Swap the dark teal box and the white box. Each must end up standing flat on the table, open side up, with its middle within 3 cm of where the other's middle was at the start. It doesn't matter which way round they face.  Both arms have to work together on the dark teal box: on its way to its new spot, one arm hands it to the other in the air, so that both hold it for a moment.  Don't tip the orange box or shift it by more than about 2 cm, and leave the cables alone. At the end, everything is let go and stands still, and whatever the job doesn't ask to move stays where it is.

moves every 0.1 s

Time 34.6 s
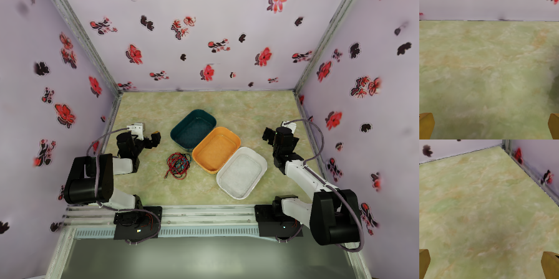C560 R585686363532548581592503461093 L423696373517536592599492485094

R493501493499497499500 L504500499498498499500
R487501487497493498500 L508499497496495497500
R478502476495488496494 L512498496493491495494
R471502469494484494494 L516494495492489494494
R473504470493485494500 L513492496493488494500
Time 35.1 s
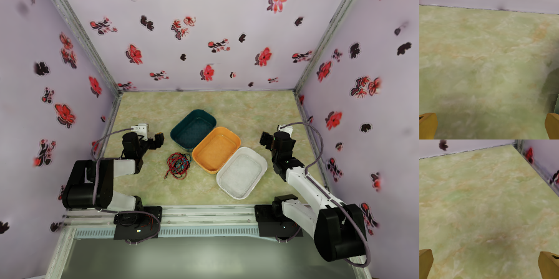C560 R578685357524549584596501472088 L428698370514544589599487491088

R473509468491484493494 L510491497492485494494
R473512466489484492494 L510490499491484494494
R473513466490484492500 L510487500492484494500
R474512465490484492495 L510487499492483493495
R476513464489485491495 L510490496491482493495
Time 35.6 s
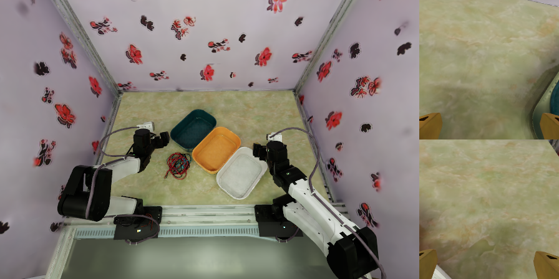C560 R565686345507554584600495495080 L435697368505555584598481507080

R480512465490487490500 L510490496491483493500
R481511465490488489495 L510489495491483493495
R482508465491489489495 L510488495491482493495
R485504468493490491500 L511488495492483494500
R485498470495491493495 L512490494491483494495
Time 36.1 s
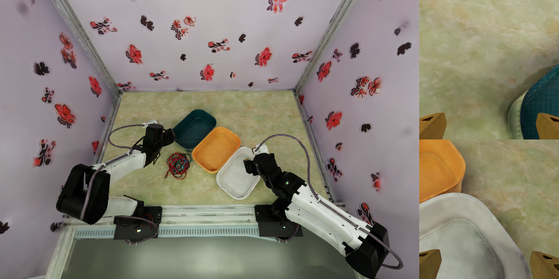C560 R552692331493564576596484522073 L442695367497564577594475525073

R484493471496492494495 L511494492489483494495
R483491474497492495500 L510498492489484495500
R483492474497493494495 L510500490488484495495
R484495473496493493495 L511501489487483495495
R485495475496493493500 L511499490488484496500
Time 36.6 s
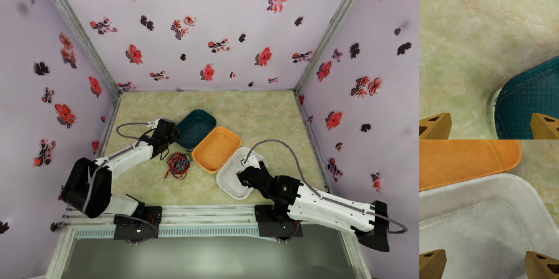C560 R540692318481570568587480544066 L449694365492574567586471542065

R485494475497493494495 L512498490488484496495
R483494475497493495495 L512499488487483496495
R483494476497493495500 L510499488488484497500
R482493477497492495500 L510499487488485497500
R483493479498493495500 L508499486488486498500
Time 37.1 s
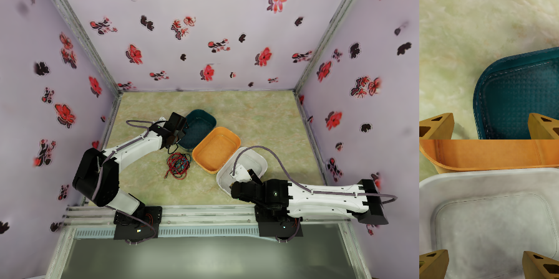C560 R531693307476577559576478561061 L456693363488583555575471559061

R483493480498492496500 L508499487488487498500
R488494485498495497500 L506500488490489499500
R490494488498496498500 L505501488491491499500
R491493489498496498500 L504501488492493499500
R491494489498496498500 L505500489492495499500
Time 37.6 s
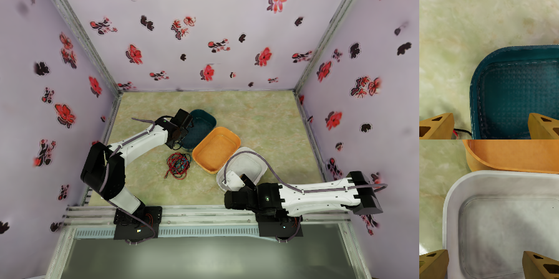C560 R525693301474580554569476569061 L459693362485587547566473570061

R493494490498497498500 L505499490493496499500
R494494492498498498500 L505499491494497500500
R496494493498498499500 L505500492494498500500
R496494494 L505500492494498500500
R496494493499498499500 L505500493494498500500
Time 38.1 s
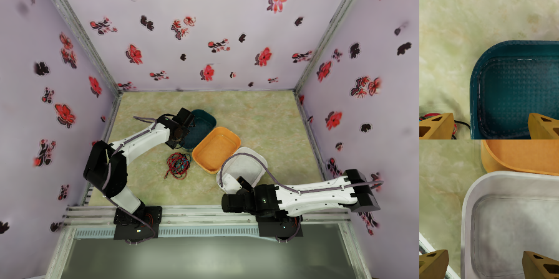C560 R522694298472581551565477572061 L461693361485589544563474573061

R495494493499498498500 L505499492494498500500
R497494495 L504499493495499500500
R499494498 L503499493496499501500
R501494499 L502500493496500501500
R501493499 L502499494496500501500
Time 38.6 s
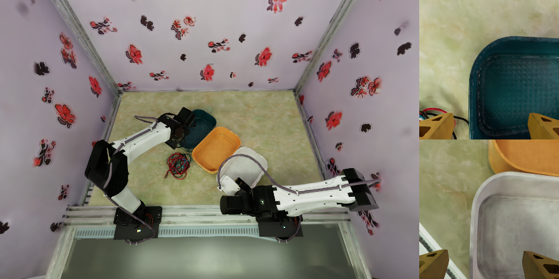C560 R521694296472582550563477574061 L461693361486590542561475575061

R501493500 L501499494496500502500
R501493500 L501499494496500502500
R500493500 L501499494496501502500
R500493500 L501500495497501502500
R501493500 L502499495497501501500
R501494500 L502499495497501501500
R501494500 L502499495497501501500
R501494500 L501499495497501502500
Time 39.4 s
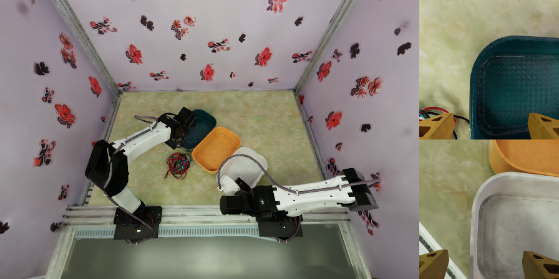C560 R521694296472582550563477574061 L461693360485590542561475575061

R501494500 L501499495497501502500
R501494500 L501499495497500501500
R501494500 L501500496
R502497500 L501500496
R502499500 L501499497
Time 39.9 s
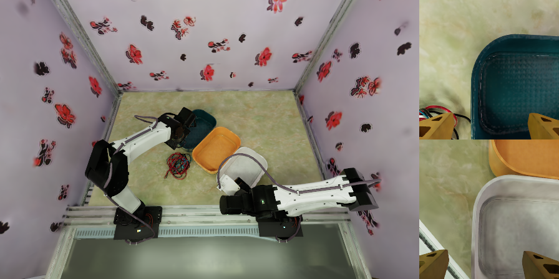C560 R520692296472582550564477574061 L461693360485590541561476575061

R502500500 L501500497
L501499497
L501500496
L501499497
L501500497
L501499497
L501500496
L501500496
R498506502 L500508497
R496514504 L499516498
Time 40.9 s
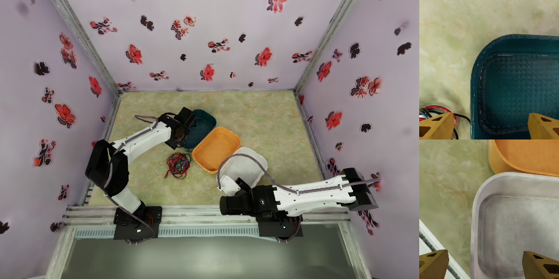C560 R521693296473583550564477574061 L462693360485590541561476575061

R494528506 L498531498498498502500
R492540507501499501500 L496544499497497502500
R494534506 L497536500498497501500
R492527505500498502488 L498528503500497500488
R488521505500497504488 L499522505502497499488
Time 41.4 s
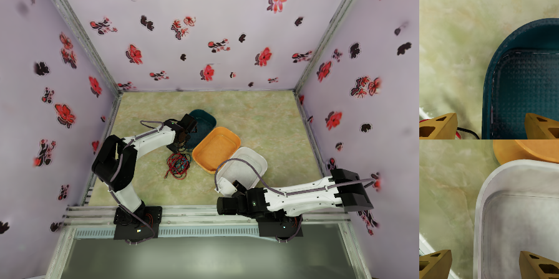C560 R519703297474583550564475573053 L461704359483591538560479577053

R491521504500498503489 L498521504502497499490
R495520503500497501495 L497520501500497500495
R496513502 L497513501
R498510501 L498507501
R501509501 L497506500
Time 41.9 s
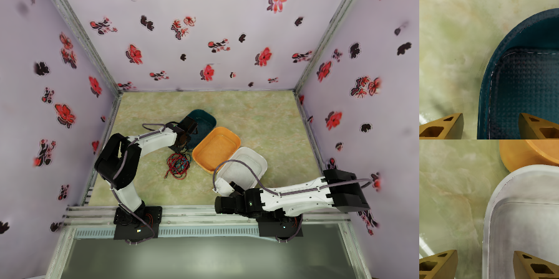C560 R517706298472582551564476573046 L462708360484591539559478577045

R503509501 L496506498
R503510501 L496506498
R504510501 L496507498
R504510501499499499460 L495507498499499502460
R504510501499499499460 L495507498499499502460
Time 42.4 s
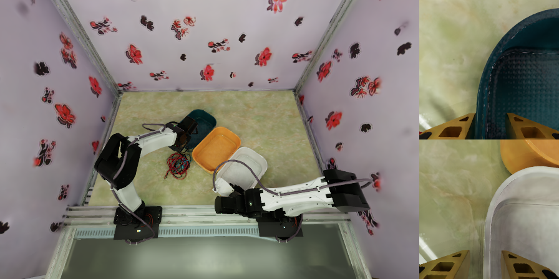C560 R516706298472582550564477574014 L462708360484591539559477577013

R504509501499499499476 L495507498499499502477
R504509501 L495506498
R504509501 L495506498
R505509502 L495506498
R505509502 L495506498
R505500501 L493498499
R505491501 L491490500
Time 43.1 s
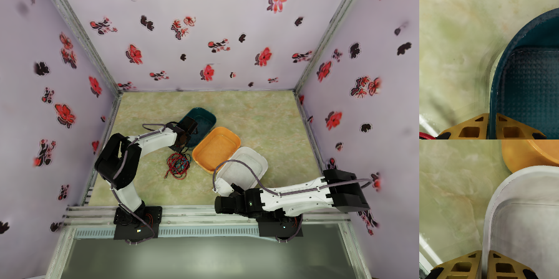C560 R516706298471582550563477574003 L462708360484591539559477578003

R506473500501499498498 L487472503500499501498
R505454500 L484455507
R504441501502499499498 L481439510502499499498
R507440501503500498498 L485426513505501497498
R512454501503500495498 L489430510505502497498
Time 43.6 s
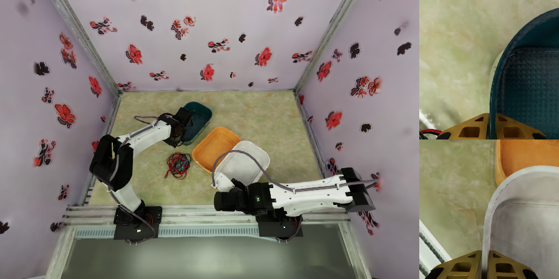C560 R514687297469581549564480574003 L456697364482591538557478579003

R516466502503500493498 L490441506504502498498
R516478504503501494498 L492458500
R513484504504500495498 L493468497
R510490504504500497498 L495473498
R507493504504500498498 L497474500503501497498
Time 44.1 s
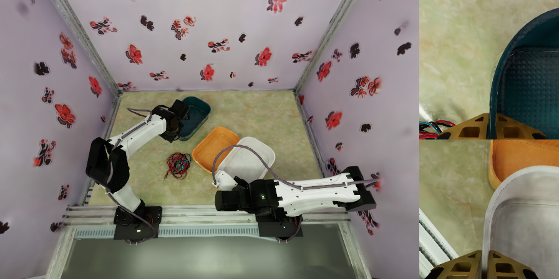C560 R517680296473583549562476575003 L454689364481591536558481579003

R505494505504501500498 L498475502504501497498
R503493505504501501498 L499474503505501496498
R502493506504501501498 L500474504506500496498
R501493506504501501498 L500474504506500496498
R501493506504500502498 L500474504506500496498
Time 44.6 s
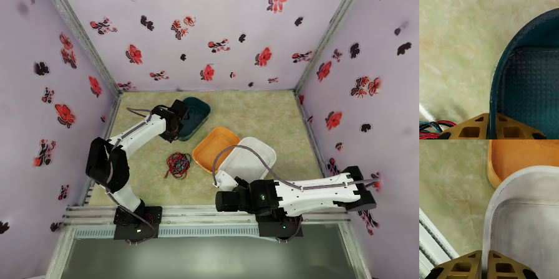C560 R518680296474583549562475575003 L454689364482591536559481579003

R501493506504500502498 L500474504506500496498
R501493506504500501498 L500474504506500496498
R501493506504500501498 L500474504506500497498
R501493506504500501498 L499474503506500497498
R501493506504500501498 L499477503505500497498
R501493506504500501498 L499482503504500498498
R501494506503500501498 L499484503503500498498
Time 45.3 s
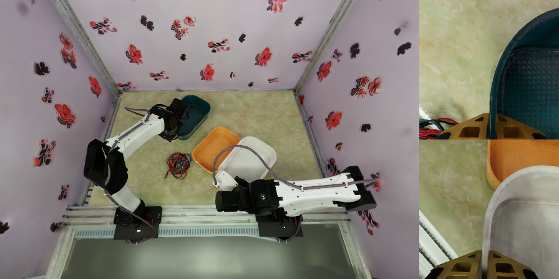C560 R518680296474583550562475574003 L454687364482591537558479578003

R501495505503500501498 L500484503503500498498
R501496503 L500484503503500498498
R501498502 L500485503503500498498
R501498502 L500486503503500498498
R501498502 L500486503503500498498
R500498502 L500486503503500498498
R501499502 L500486503503500498498
R500499501 L500486503503500498498
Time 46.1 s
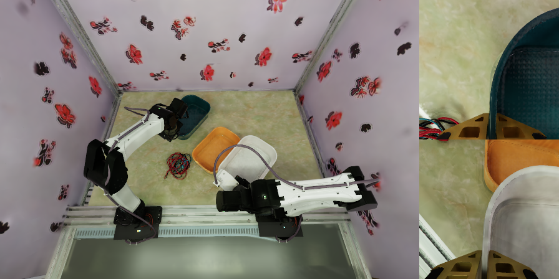C560 R518679297473582551563475574003 L454686364482591537558479578003

L500486503503500498498
L500487503503500498498
R501499502 L500490501503501499498
R501499502 L500494500
L500498500
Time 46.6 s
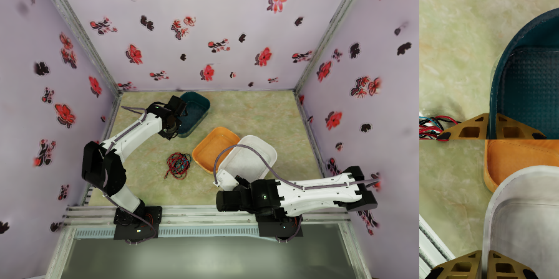C560 R518679297473582551563474574003 L454683364484590540558476578003

hold
hold
hold
hold
hold
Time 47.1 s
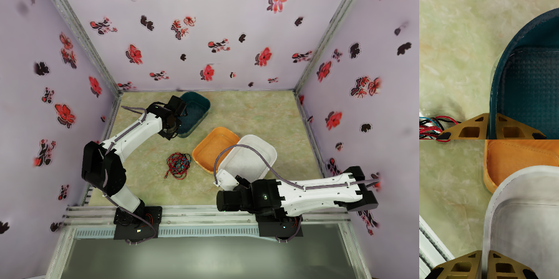C560 R518679297473581551562474574003 L454683364484590540558476578003

hold
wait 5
R492500508500500501498 L490501506500502500498
R484499517501501502498 L480501511500505500498
R475498526502500504498 L469501518499507500498
R464497528502499506498 L465501521500510500498
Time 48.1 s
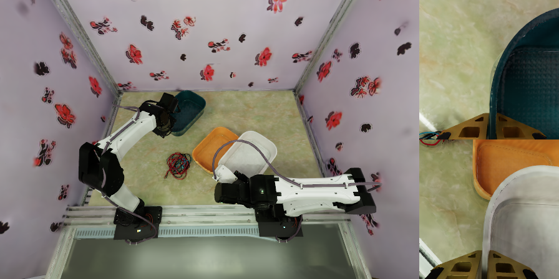C560 R517679303476581554564471571003 L446682368484590540560477577003

R455495529502497508498 L466501524500513500498
R460494520501496508498 L480502518500513499498
R458493520501495509498 L482501519500514499498
R457493522501495509498 L480501521500515498498
R452493528501496510498 L474501526500515498498
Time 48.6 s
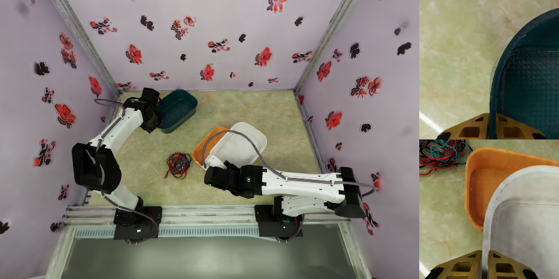C560 R507678314474577558565469570003 L432682373488591539569479570003

R457494522500496510498 L478501525501512498498
R456493523501496511498 L480501529502513498498
R454491525501496511498 L480504531501515498498
R450491531502496511498 L475505534500516498498
R456491524501496511498 L479505530500513498498
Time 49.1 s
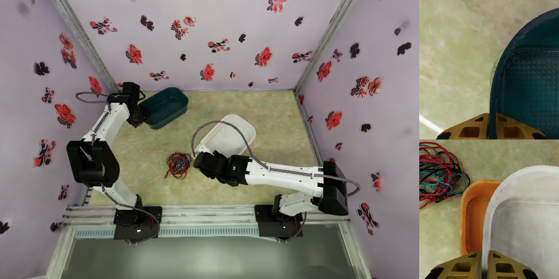C560 R497678325471575560566470569003 L418681380491591541576480562003

R456491524501495512498 L479505530501513498498
R454491526502495512498 L479506529500515497498
R449490532502496512498 L474507532500516497498
R455491526502496511498 L478508526499513497498
R455490526502496512498 L479510522497513497498
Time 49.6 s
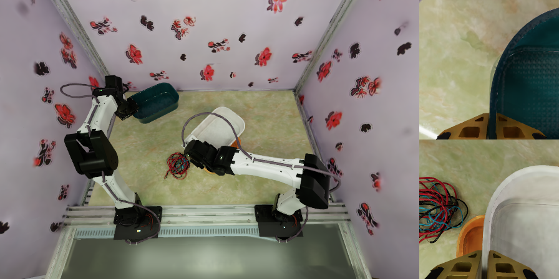C560 R486677335468572562567471569003 L405680390494590544583480553003

R455490528502496512498 L481511521496515496498
R450490534503496513498 L476512524496516496498
R456491528503496512498 L480514518496513496498
R456491527503495512498 L484515513495511495498
R454490528503495512498 L491516511495511495498
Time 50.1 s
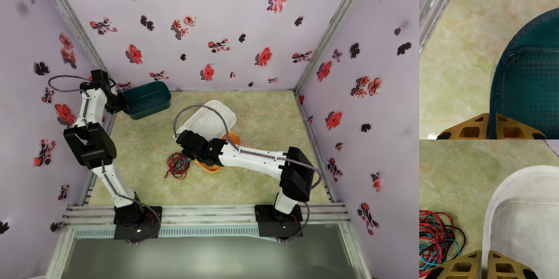C560 R476677346465568564568472568003 L393679397498590544589481543003

R449489534503495513498 L490515514495512494498
R456491528503496513498 L493516511496509494498
R459499527501496510498 L496517507495508494498
R458506527499495507498 L500518503495507493498
R454511531497495505498 L502517506496506493498
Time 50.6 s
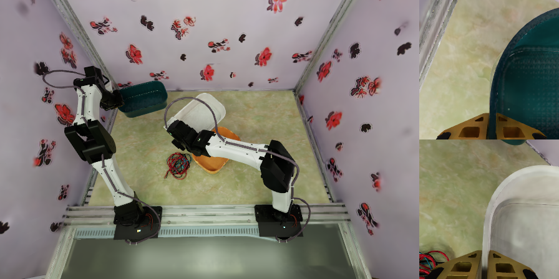C560 R464677357461565566569473567003 L388678401500590544592482536003

R463526523493495500498 L503518505496505493498
R475540513489495495498 L505518503496504493498
R483549504487495492498 L507518502496503493498
R488554500485496490498 L507517502496502493498
R491556498485496489498 L507517503497502493498
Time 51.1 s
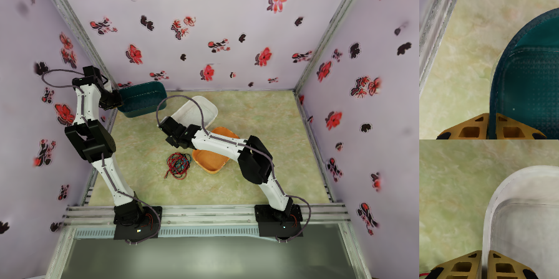C560 R458690363468575558566473570003 L387678401501590543592483534003

R493548497486497491498 L506517503497502493498
R495545497489498495498 L506517504497502493498
R495543497491498498498 L506517504497502493498
R494541498493498501498 L506517504497502493498
R493542498494498503498 L506517503497502493498
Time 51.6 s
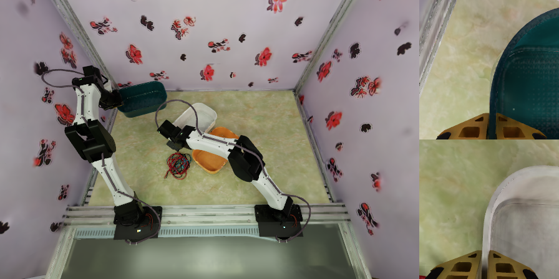C560 R459701362475582552562472573003 L387678401502590543592482534003

R493538499495499503498 L506518503497502494498
R491533499496499504498 L505516502497501494498
R490519500497499505540 L505513502497501495498
R490509500497499505540 L505512501497501495498
R495497493497499505540 L517513493497501495498
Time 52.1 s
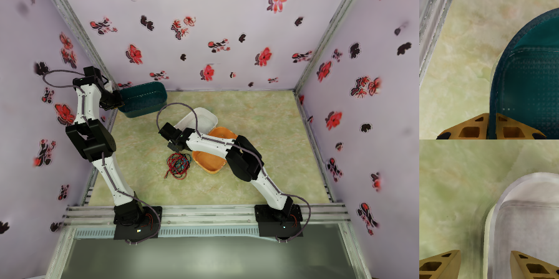C560 R459705362476582551562473573044 L387680401503591542592481534003

R500487486496499504520 L530512484498501496498
R500485485496499504512 L531511483498501496498
R504473481495501505500 L535496485502501497498
R505465479494503506500 L537482492508500499498
R507461475492504507500 L541483486508499500498
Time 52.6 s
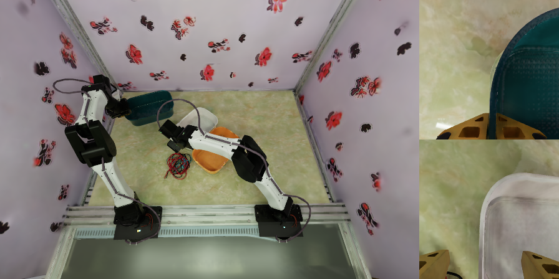C560 R462697360476582551563474573060 L398686392507593535592480534003

R504471477493503506500 L532487490506499500498
R511473482491505507500 L530491491505498500498
R519475486490507508500 L529495490505498500498
R528473488488509509500 L535497482503497500498
R522480488488507509500 L529494487504498500498
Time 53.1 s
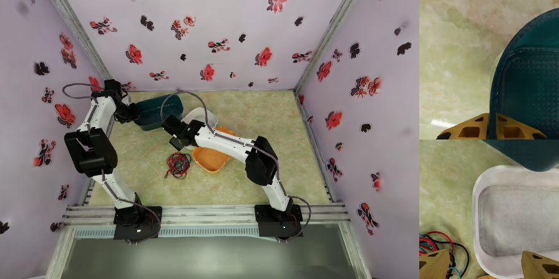C560 R468684356476583550569479569060 L410685384508593536592480533003

R527487492487507509500 L529491490505498500498
R531495492486508508500 L529493488505497500498
R537498491484508508500 L534496482504497500498
R527497491487506508500 L529496486503498500498
R526493492487506510500 L528495488504497500498
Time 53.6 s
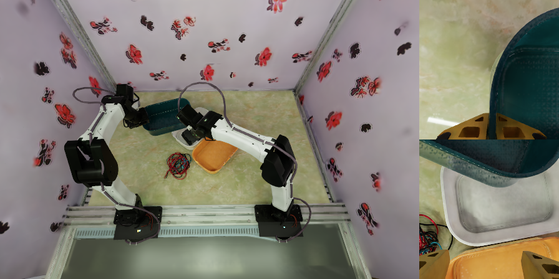C560 R483677357477586546577487562060 L422684377508593537593479531003

R527493491487506510500 L528495487504496500498
R533494491486507510500 L534498481503497500498
R526496491487506509500 L528497485503497500498
R525495490487506510500 L527496486504497500498
R526496490486506510500 L527497485504496500498
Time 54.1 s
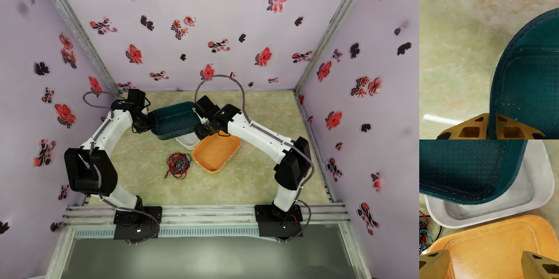C560 R496672359476587543583495555060 L433683369507593537593480531003

R532495490485507510500 L533498481503496500498
R525496490487506510500 L527497486503496500498
R524495489487506510500 L526497486504496499498
R525496488486505510500 L525499483503495500498
R530496489485506511500 L531500478503496500498
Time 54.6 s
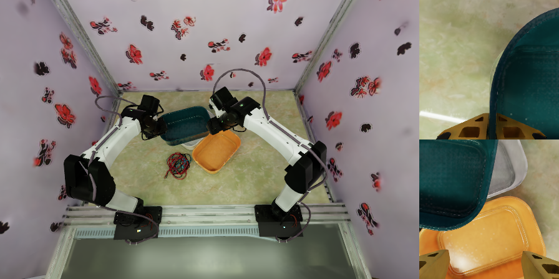C560 R511667360476589539589504546060 L445683362508592538593480530003

R524498490487505510500 L526499484503496500498
R521496488487504510500 L525499484503495500498
R519496487487503510500 L526500482502494500498
R523495488487504511500 L532501477502495500498
R520492491489503511500 L535500474502495500498
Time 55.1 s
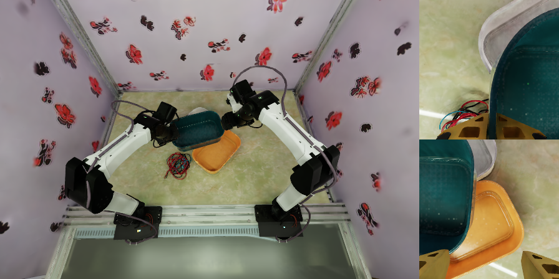C560 R526665361476592533593512534060 L460683354509592539593479529003

R510491490491501511500 L530500475502494501498
R500492490493498510500 L523500477501493501498
R495492492495498510500 L516501480501493501498
R493491494496498509500 L506501487501493502498
R491491494497497509500 L504498490501494502498
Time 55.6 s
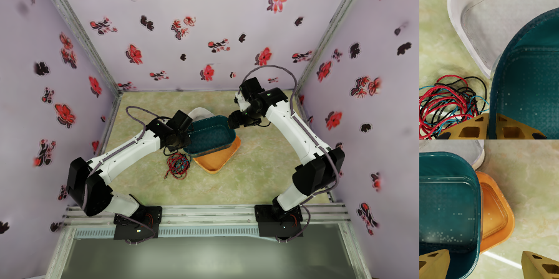C560 R531664359476593529594515530060 L470683347509592539593478530003

R489492495498497509500 L503496491501495502498
R489493495498497509500 L505494491501496502498
R489494496498498509500 L506492493502497502498
R489494496498498509500 L506490496502497502498
R489494496498498509500 L506490497503497501498
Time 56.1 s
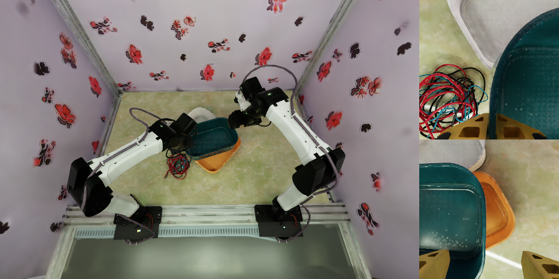C560 R531664359475593528594516530060 L473682343508592539593479531003

R489494496498498509500 L505491497502497501498
R489494496498498509500 L505493496502497502498
R490494496498498508500 L503493498502497502498
R491495497499498506500 L502495500502497502498
R493497498499499504500 L500497501502497502498
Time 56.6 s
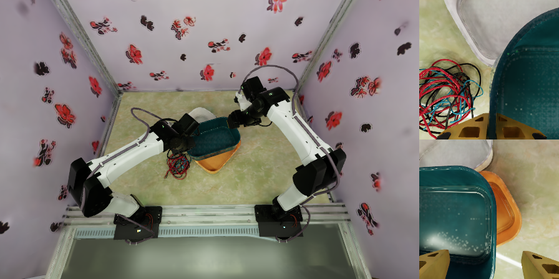C560 R529663358471592527593520531060 L474680342508592539592478532003

R494497499499499503500 L500497502502497502498
R495497499500499503500 L500497502502498502498
R495497499500499503500 L500498502502498502498
R495498499499499503500 L500498502502498502498
R495498499499499503500 L500498502502498502498
R495498499 L500497502502498502498
R496498500 L500497502502498502498
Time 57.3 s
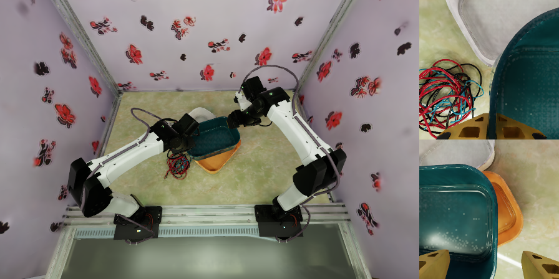C560 R529662358470592527592521532060 L474680342508592539592478532003

R496498500 L500498501502498502498
R497499500
R497500500
R497500500
R497500500
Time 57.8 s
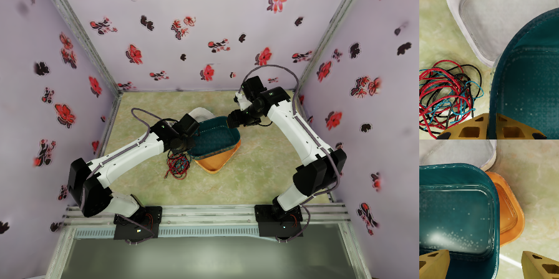C560 R529662358469591527592522532060 L474680342507591540592479533003

R498500500
R498500500
R497500500
R498500500
R497500500
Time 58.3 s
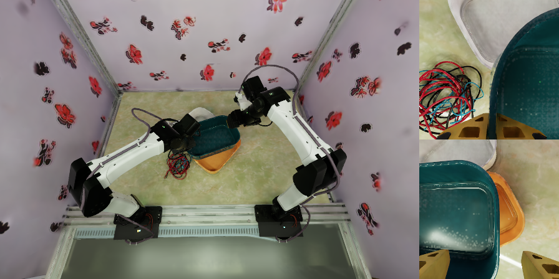C560 R529662358469591527592522532060 L474679342506591541592479534003

R497500500
R497500500
R497500500
R497500500
R498500500
hold
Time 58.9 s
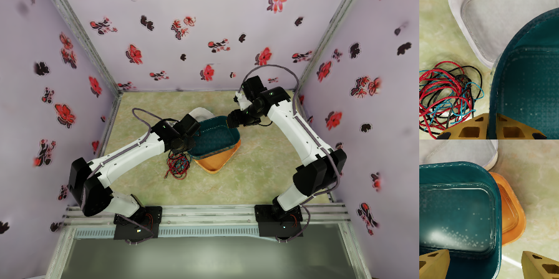C560 R528662358468591526592523532060 L474680342505591541592479534003

hold
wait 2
R498510503
R497519505
R496534508500499500500
R494547511
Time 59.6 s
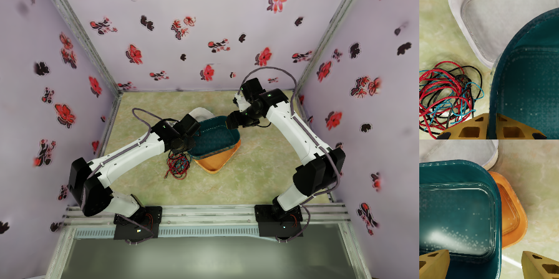C560 R528666358468591525592523532060 L474680342505591541592479534003

R494543512501498500500
R493537515503498501489
R492535516503497501489
R494534513502498500489
R495531511501498500495
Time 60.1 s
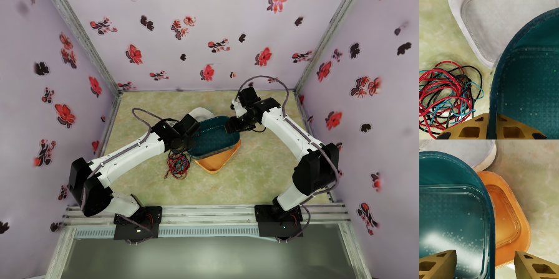C560 R526676361467591526591524533046 L474680342505591541592479534003

R497523508
R497518506
R499517504499499499460
R500518503498499498460
R500518502498499498476
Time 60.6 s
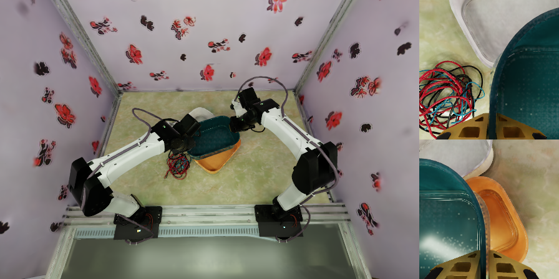C560 R527678363467590528591523534003 L474680342505591541592480534003

R497517500498498499500
R496516499
R497515500
R497515500
R497515500
R496515499
R496515499
R497515500
R498515500 L501499501500501499526
R498515500 L501499501500501499526
R498513500 L501500500500501500518
